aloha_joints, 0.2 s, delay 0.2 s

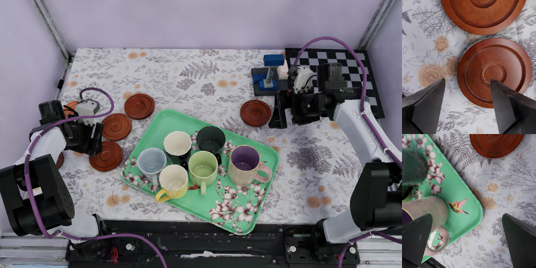R joints 3 86 68 -41 -29 -8, 337 -212 156, 43 50 -75, 41 -85 -33, 89. L joints 21 85 48 -25 20 35, 309 382 58, 53 -17 -83, -32 -95 -1, 55. Camera -176 4 948, 51 3 -86, 1 -100 -2
[0.362, 1.479, 0.836, -0.443, 0.355, 0.608, 0.62, 0.045, 1.508, 1.195, -0.715, -0.504, -0.141, 1.00]

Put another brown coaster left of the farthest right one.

[0.368, 1.482, 0.829, -0.443, 0.381, 0.623, 0.63, 0.045, 1.508, 1.195, -0.715, -0.504, -0.141, 1.00]
